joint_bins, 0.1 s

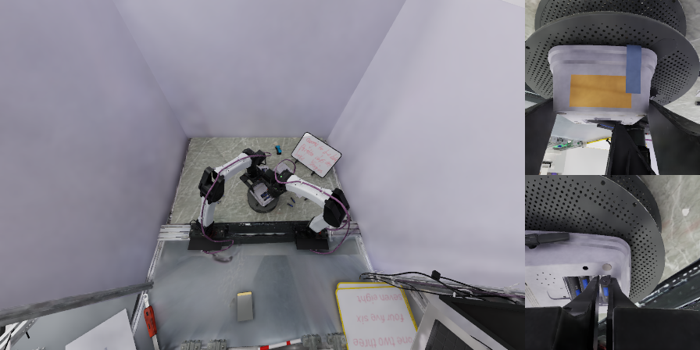R joints 50 89 68 -61 11 104, 195 -66 119, 23 -2 -97, -79 -59 -17, 9. L joints -40 118 102 -76 10 -80, 250 14 118, -14 -11 -98, 64 -77 -1, 85. Camera -160 12 972, 50 -3 -87, 1 -100 3

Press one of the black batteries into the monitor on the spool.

124 130 127 129 122 124 0 128 128 128 128 128 128 116
